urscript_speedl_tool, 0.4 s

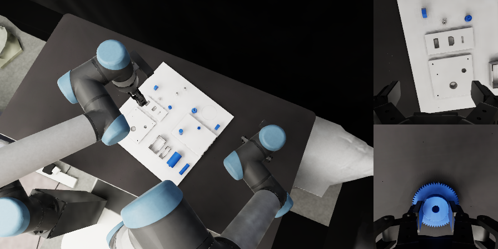R 253 1099 166, 0 100 0, 77 0 -64, 31. L -187 942 346, -1 100 0, 66 0 -75, 85. Camera 1130, 0 97 24, 100 0 0

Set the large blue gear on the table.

speedl(in_tool([0.000, 0.000, 0.000, 0.00, 0.00, 0.00]), a=5) # right
rq_move(254) # right
speedl(in_tool([0.130, 0.123, 0.210, 0.00, 0.02, -0.24]), a=5) # left
rq_move(0) # left
